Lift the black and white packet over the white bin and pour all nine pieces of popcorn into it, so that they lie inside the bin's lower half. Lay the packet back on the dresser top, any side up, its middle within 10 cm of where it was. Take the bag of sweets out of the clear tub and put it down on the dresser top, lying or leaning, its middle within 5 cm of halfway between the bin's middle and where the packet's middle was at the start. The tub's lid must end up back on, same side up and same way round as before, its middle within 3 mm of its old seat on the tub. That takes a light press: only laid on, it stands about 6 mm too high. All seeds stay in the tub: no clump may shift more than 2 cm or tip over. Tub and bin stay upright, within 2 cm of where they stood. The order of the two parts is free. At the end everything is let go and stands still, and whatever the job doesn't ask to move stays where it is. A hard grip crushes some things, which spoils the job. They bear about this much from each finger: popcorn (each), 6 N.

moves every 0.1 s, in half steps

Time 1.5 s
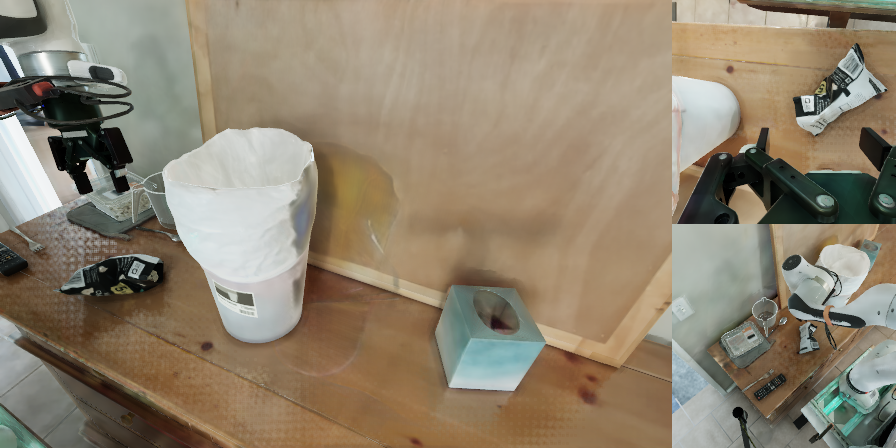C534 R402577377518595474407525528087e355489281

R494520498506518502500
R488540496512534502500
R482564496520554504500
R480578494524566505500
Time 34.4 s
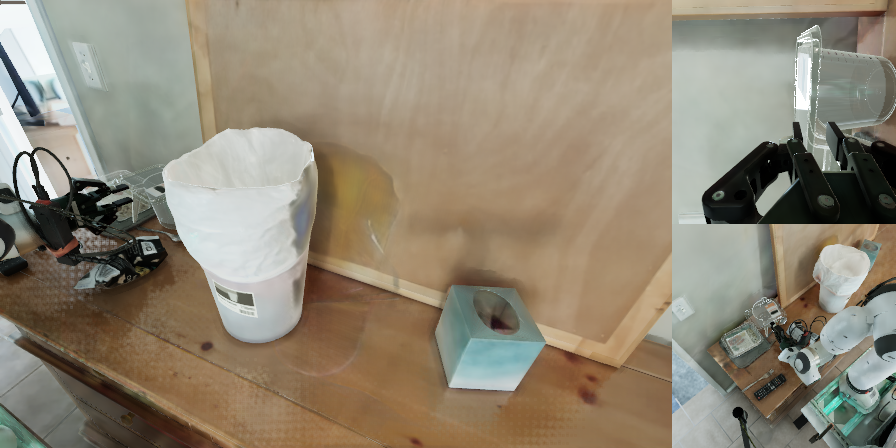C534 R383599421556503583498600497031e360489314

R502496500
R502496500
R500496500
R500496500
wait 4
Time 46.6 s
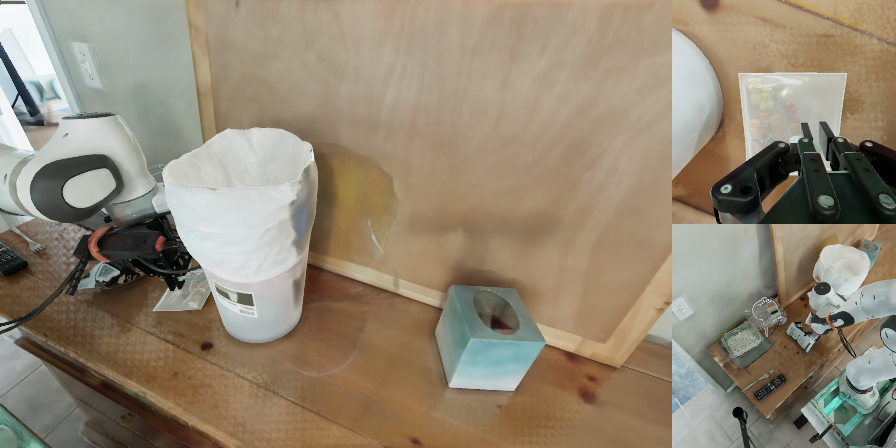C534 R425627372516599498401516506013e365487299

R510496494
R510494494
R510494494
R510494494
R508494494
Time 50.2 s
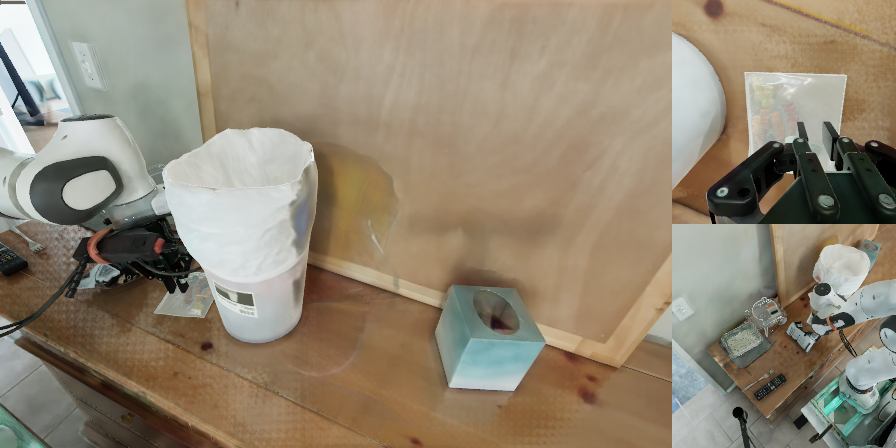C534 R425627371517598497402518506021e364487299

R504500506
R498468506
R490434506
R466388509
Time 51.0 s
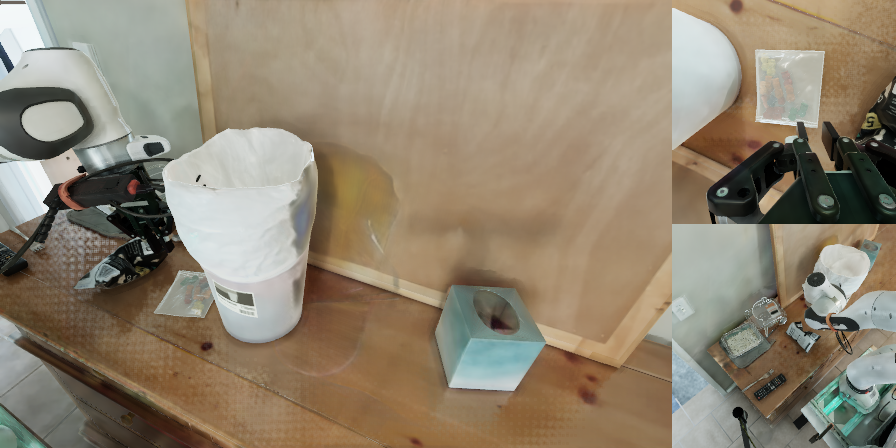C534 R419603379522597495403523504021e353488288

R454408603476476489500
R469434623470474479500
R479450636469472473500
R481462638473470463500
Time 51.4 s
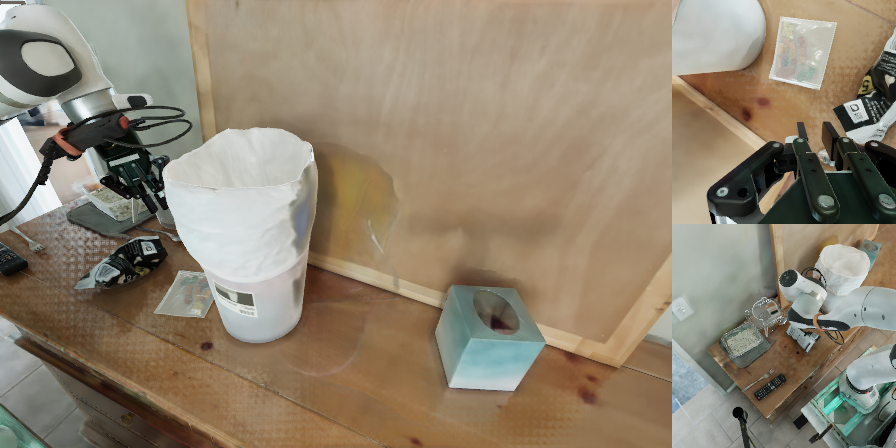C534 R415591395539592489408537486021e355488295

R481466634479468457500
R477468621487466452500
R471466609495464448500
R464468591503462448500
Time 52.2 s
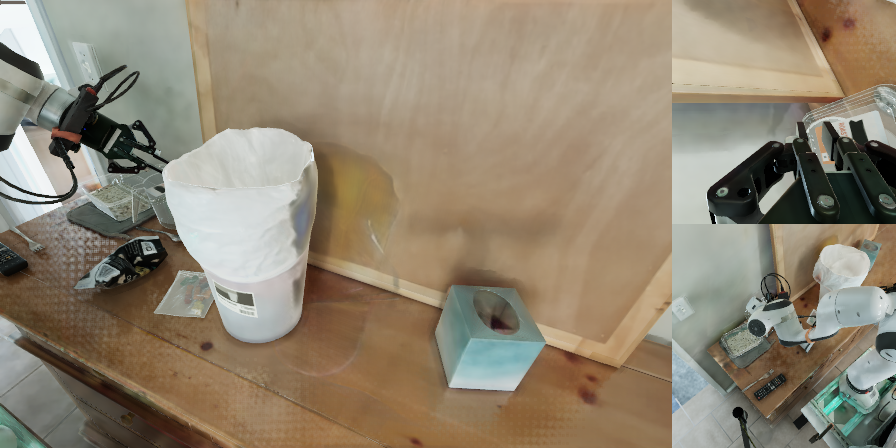C534 R405585427578558521453578459021e360488308

R434496500535446469500
R429498472537446477500
R423496452538444481500
R418498430538444489500
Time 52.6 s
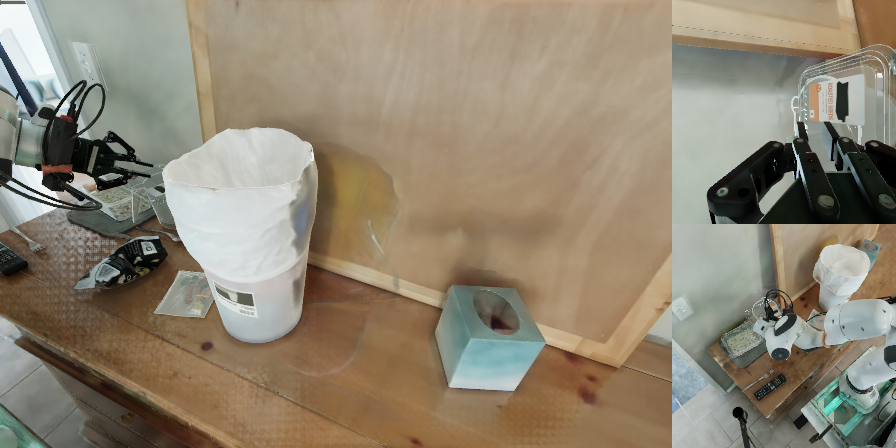C534 R394588430573545550471588462021e355488303

R416500416538444495500
R430496416532456497500
R446490425528466499500
R469478449520480498500
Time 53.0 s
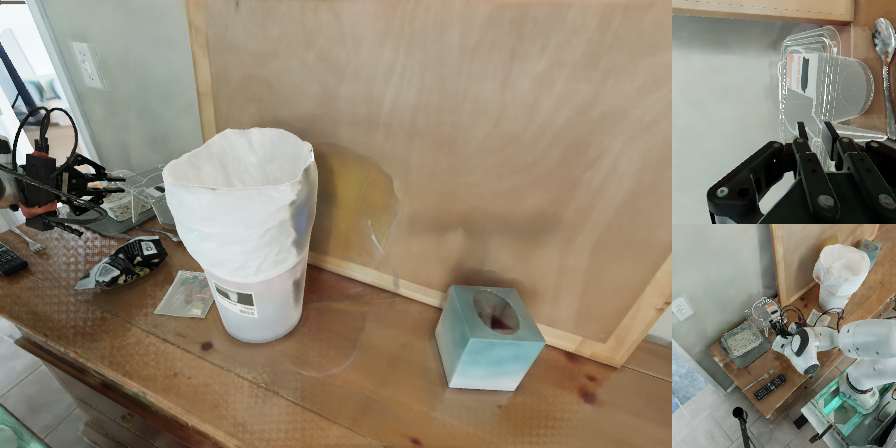C534 R381593419555535576481594470021e347489289

R487472472514490498500
R500468486510498498500
R504470494508500498500
R504472496506500500500
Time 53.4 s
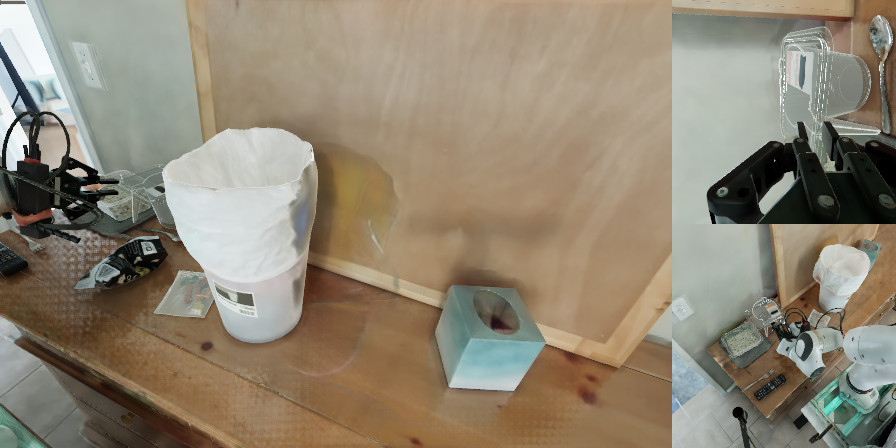C534 R379593417553533578482594472021e345490285

R504474498
R502478496
R500484496
R500492496
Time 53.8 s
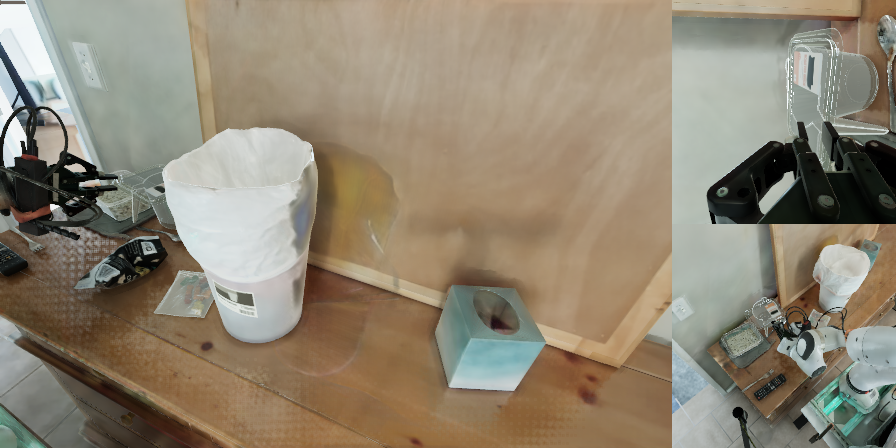C534 R380590417553531579483595474021e345491283

hold
hold
hold
R500504502
R500504502
R500502502
R500502502
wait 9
R502512506504500496500
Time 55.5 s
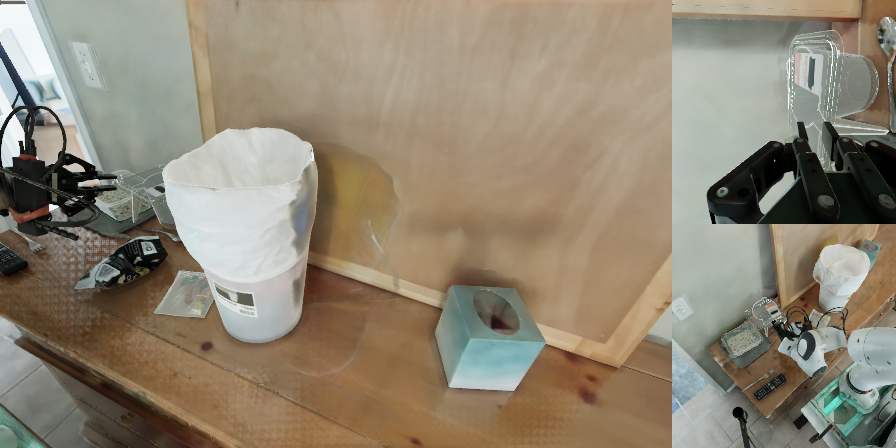C534 R380590416553531579483595474021e345491282

R502520508510502492500
R504528510516502488500
R502534510518500486500
R500538508518500486500
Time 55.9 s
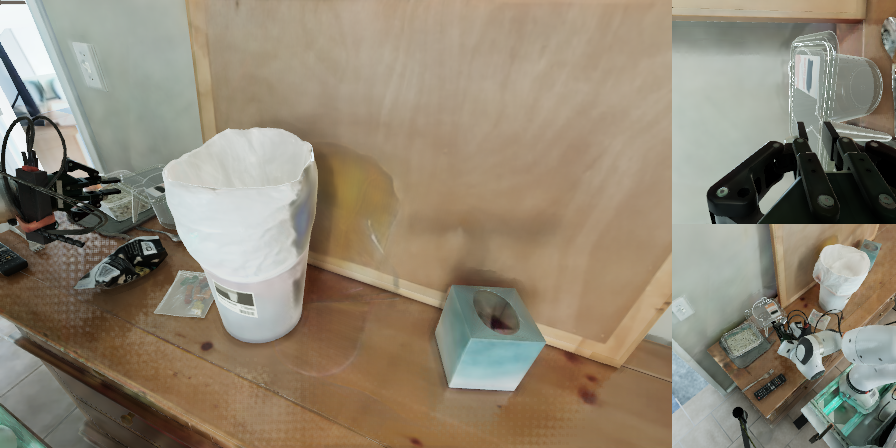C534 R381593417556524580487597480021e347489289

R502538508518500486500
R504532510516500488500
R504526512514500492500
R506516514510498494500
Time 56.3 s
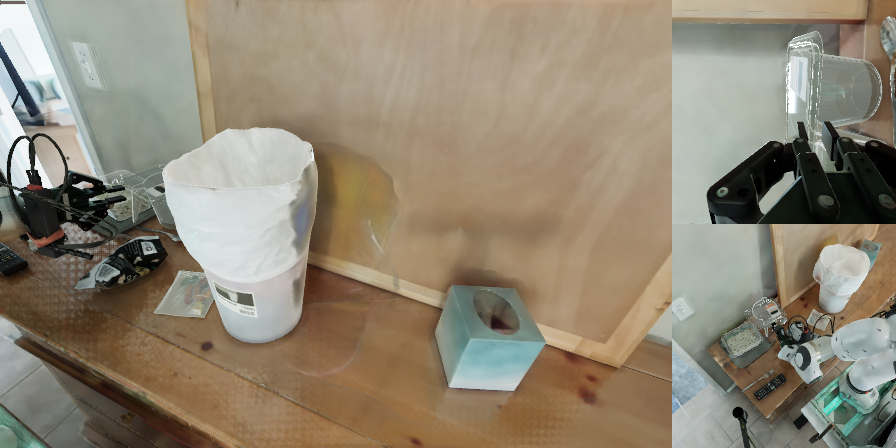C534 R382598418557516580491599486021e352488299

R506506518508498496500
R508498520506498496500
R507494522506498496500
R506488518506498496500
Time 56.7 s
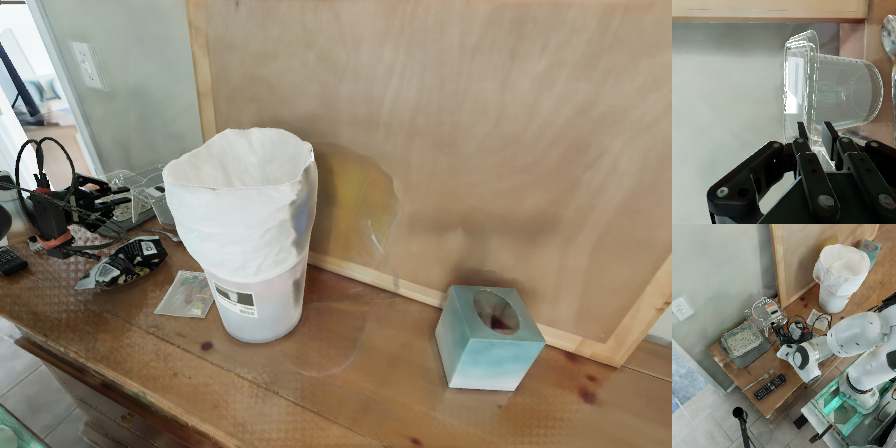C534 R383599420557516580492599487021e354488304

R504484514506498498500
R500478508506498496500
R500474506506498496500
R500478504504498496500
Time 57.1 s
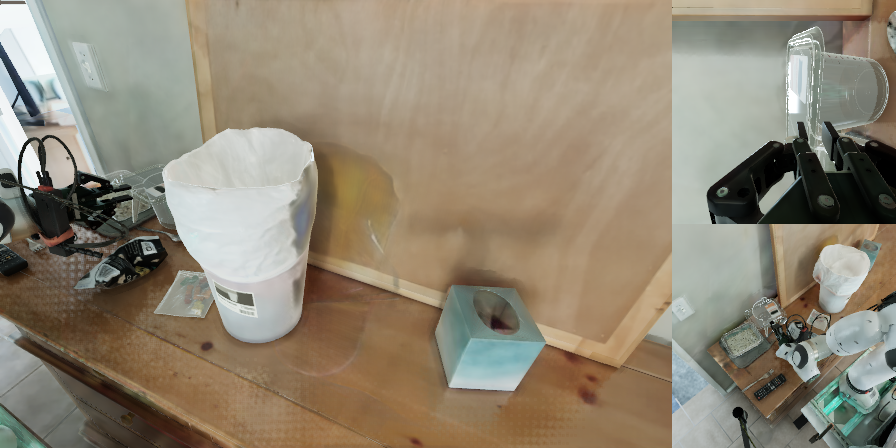C534 R383598421557515580491599488021e355488305

R500478502
R500480500
R502482498
R502482498
R502482498
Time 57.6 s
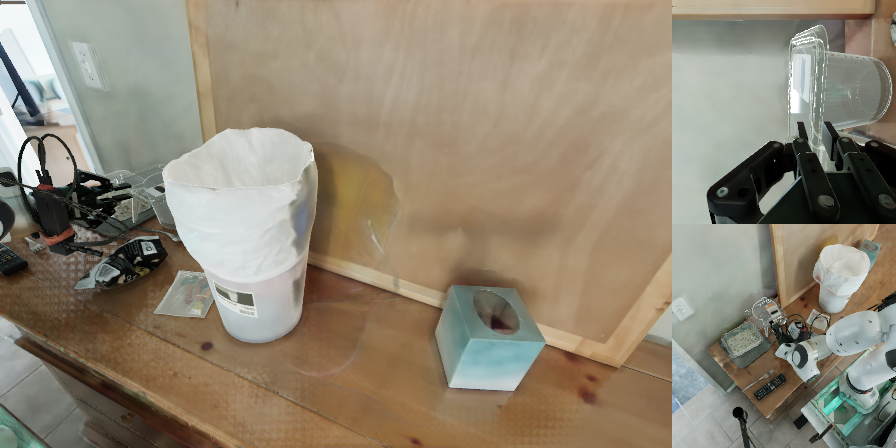C534 R383597422557514581492599488021e355488304

R500484498
R500490496
R500496496
R500500496
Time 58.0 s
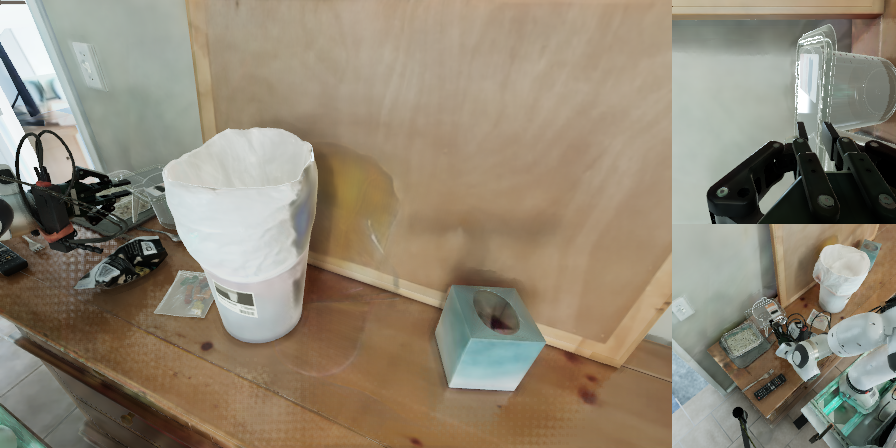C534 R383595422557513581493599489021e353488303

R500502496
hold
hold
hold
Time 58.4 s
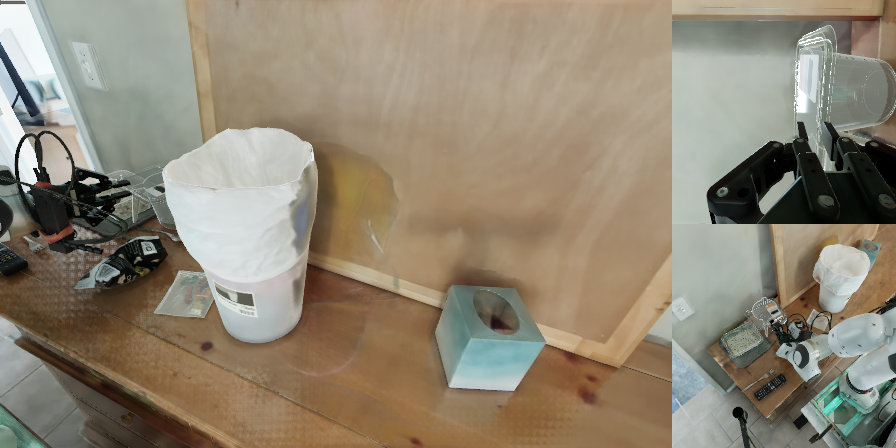C534 R384596421557513581493599489021e353488302

hold
hold
hold
R500500502500500502478
R500500502500500502478
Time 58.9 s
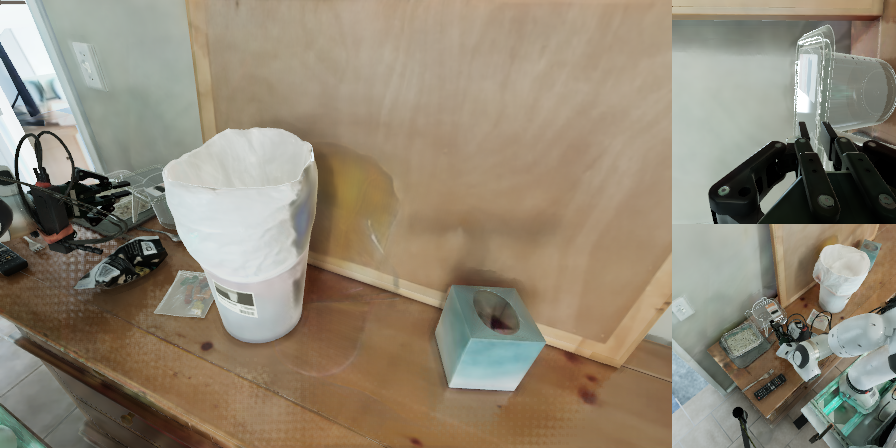C534 R383596421557513581493599489018e353488302

R500500502502500502481
R500500502502500500490
hold
hold
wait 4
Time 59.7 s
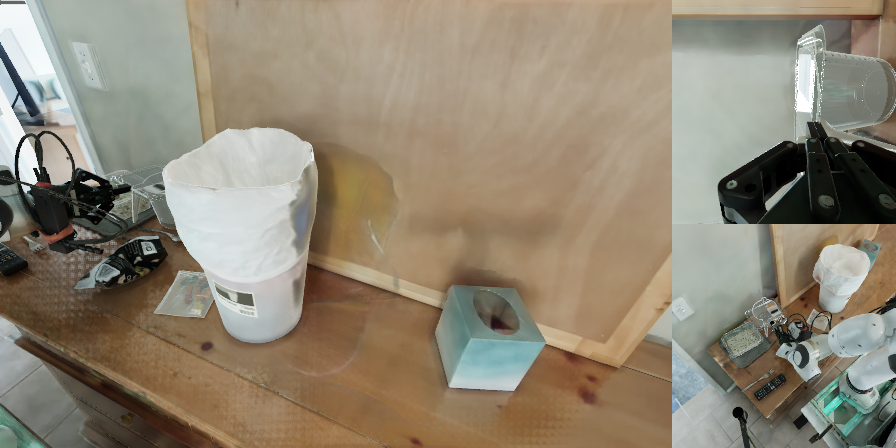C534 R383596421557513581493599489002e353488302

hold
R494480502504500498498
R490458502508500494498
R456458515508500494498
R421462528506500494498
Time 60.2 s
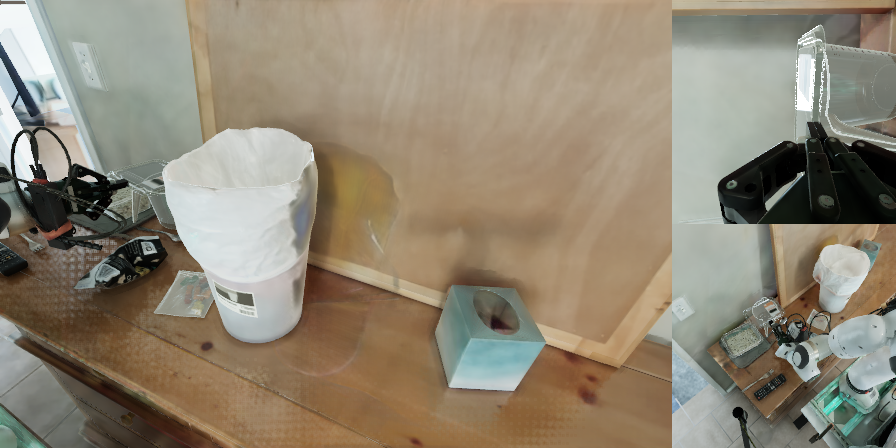C534 R381592423556509582494600492002e352488302

R391476537
R375492545
R373506549494504498498
R375520553490506498498
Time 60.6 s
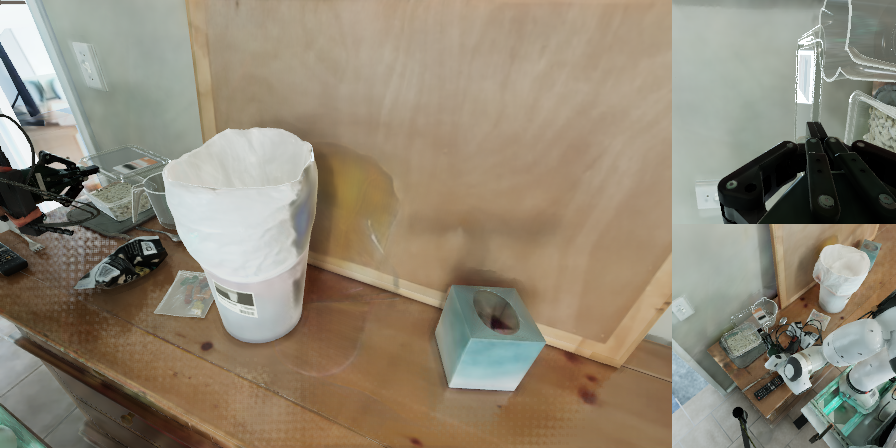C534 R362588429554505584496600497002e353488307

R387532553488506500498
R397544550486508500498
R427566538486508500498
R451586525486510500498
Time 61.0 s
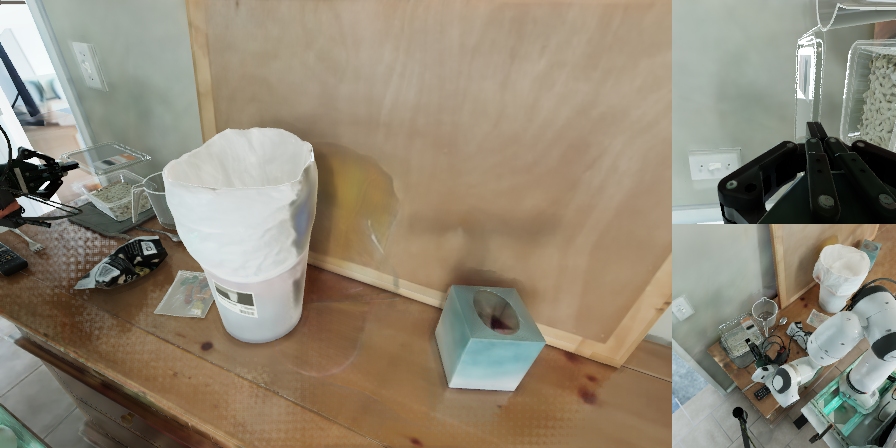C534 R346590436553506584496600496002e359491322

R478594513486510500498
R492592508486508498498
R498568508488504498498
R500542508492502496498
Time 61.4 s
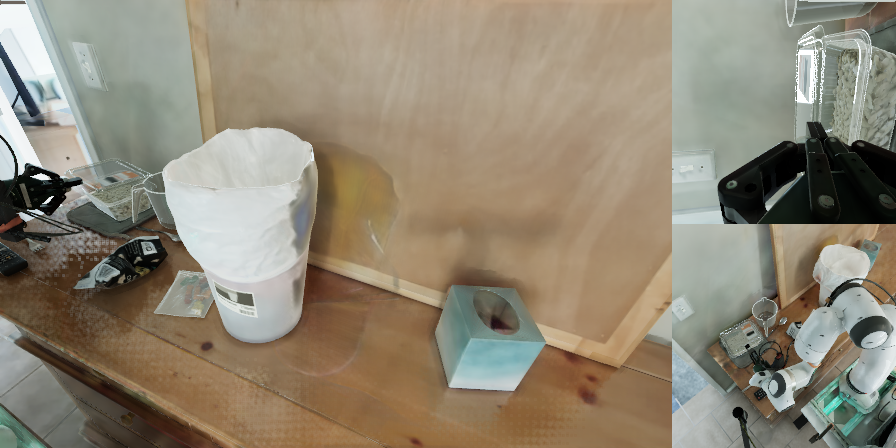C534 R345601436556510582494599492002e363497336

R500520506494502496498
R498508504496502494498
R496504502496500494498
R498504500496500494498
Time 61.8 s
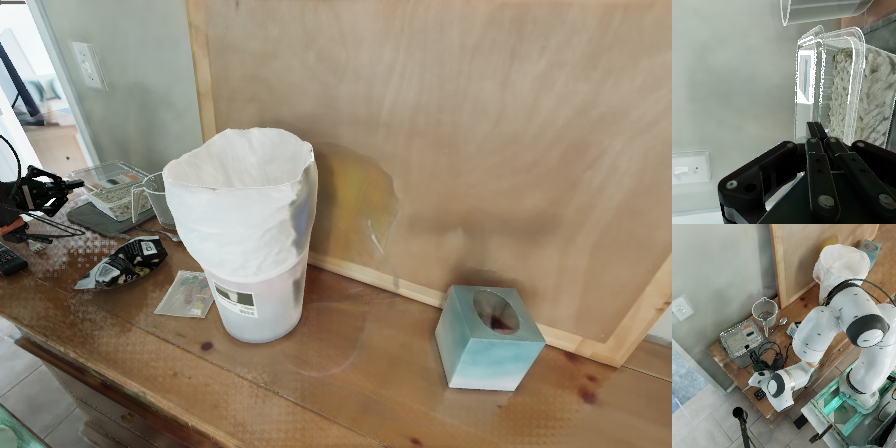C534 R345602437556510582494599492002e363498338

R498506500496500494498
R500504500
hold
hold
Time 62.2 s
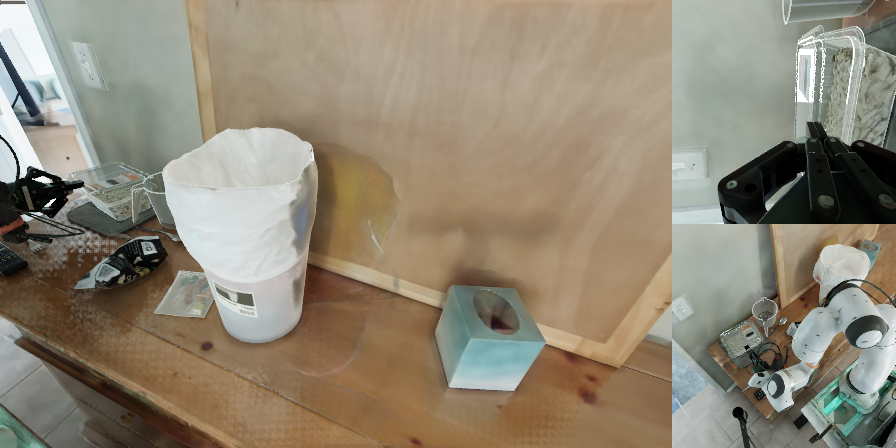C534 R344603437556510582496599490002e363498338

hold
hold
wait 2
R502508500502504500498
R502518502504508498498
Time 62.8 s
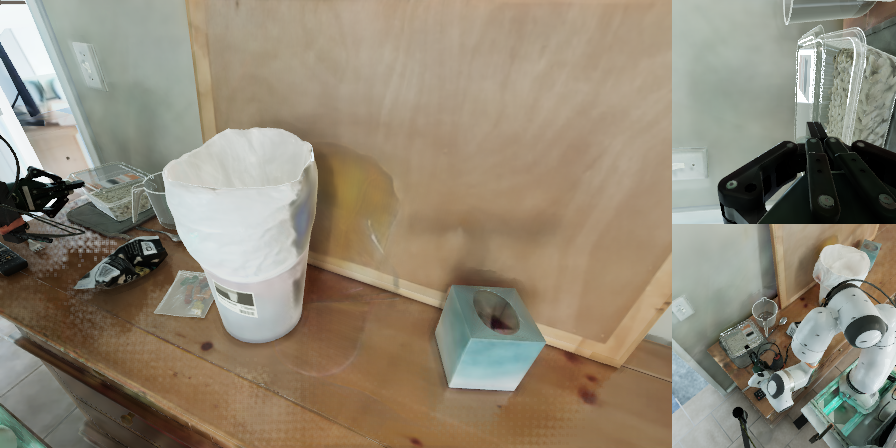C534 R345603437556509582497600491002e363499339

R500526504504508496498
R498534504504508498498
R498534504
R500530504
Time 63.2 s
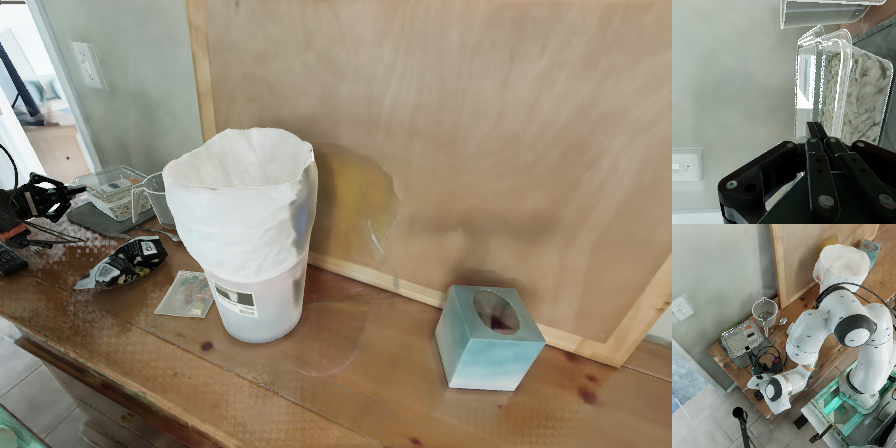C534 R345607437560507580500600492002e362503345

R500524504
R500518504
R498516504504498504498
R496520504504496504498
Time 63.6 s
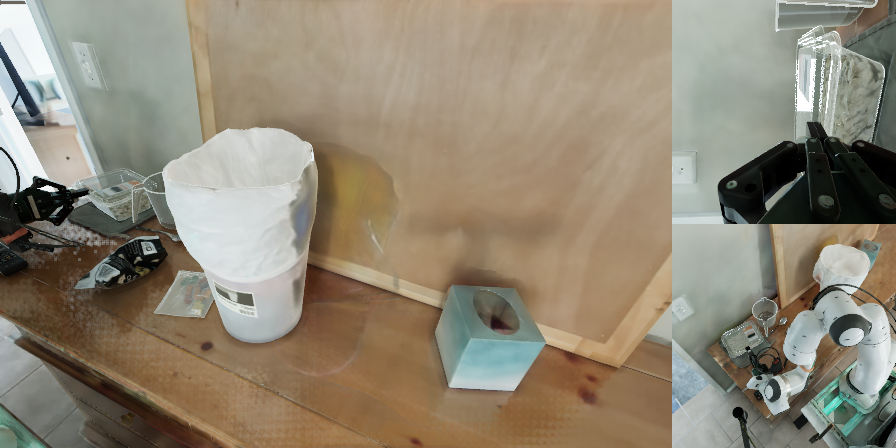C534 R345609437561506579500600492002e362505348

R496526502504496504498
R496530502502496506498
R496528502502496506498
R496526502500496506498
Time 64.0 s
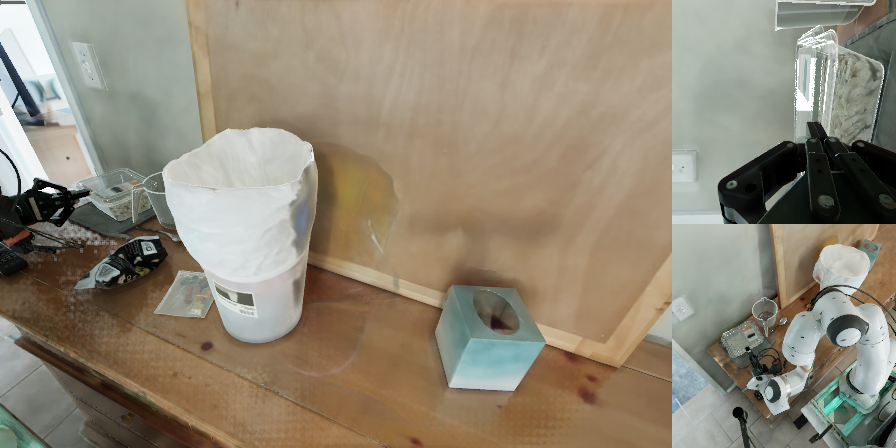C534 R345609438561504579501600493002e362506349

R496524500500496506498
R496524500500498508498
R496524500500498508498
R496524500500498508498
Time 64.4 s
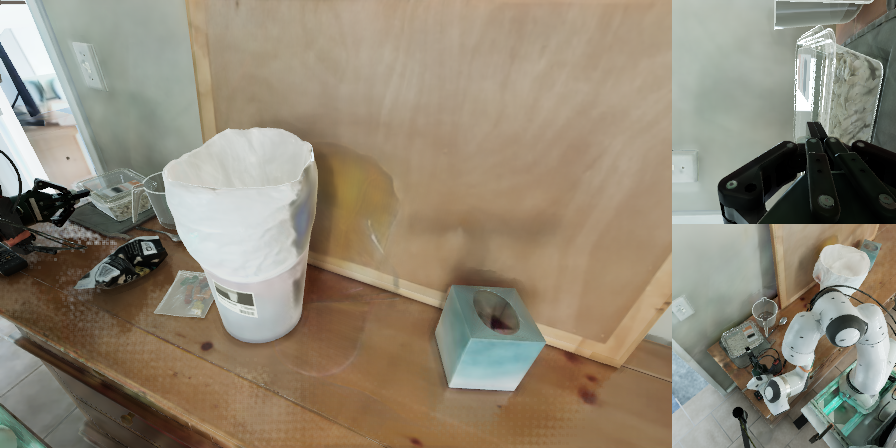C534 R345610438561504579500600494002e362507350

R496522498498496506498
R498520498
R498518498496498504520
R498518498496498504520
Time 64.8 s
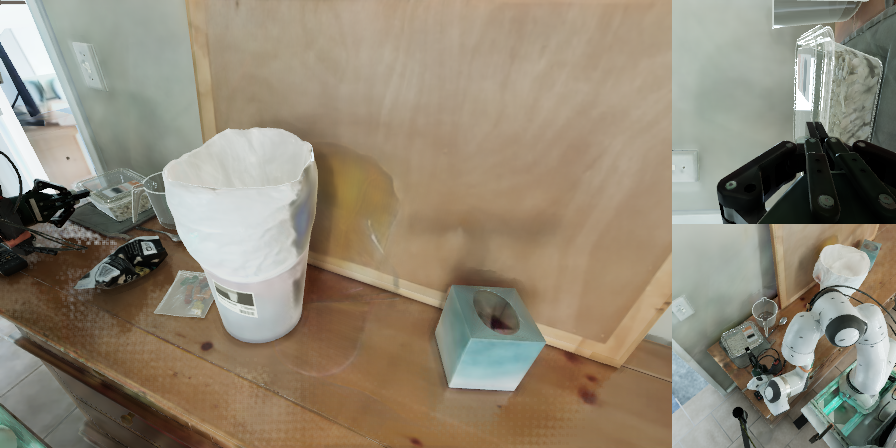C534 R345610438560504580500600495007e362507350

R500518498496498504518
R500526498494498506510
R504522498496498504500
R504502502
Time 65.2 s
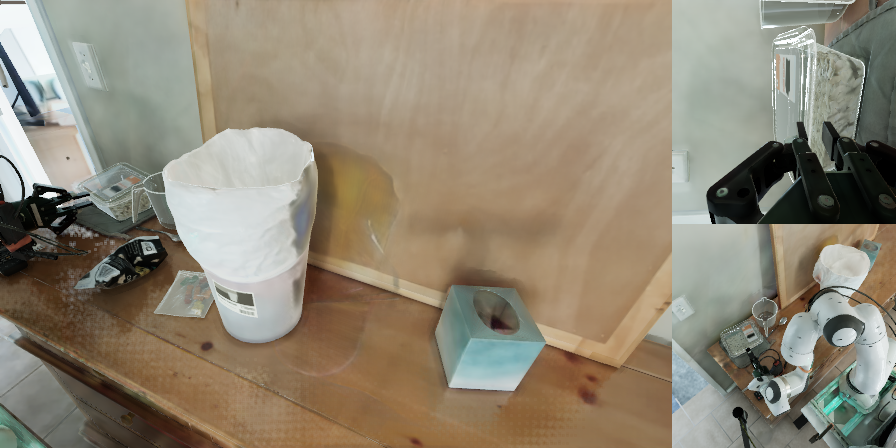C534 R345614437560507580499600492022e362508352

R500490506
R500486506
R500486504
R500486502
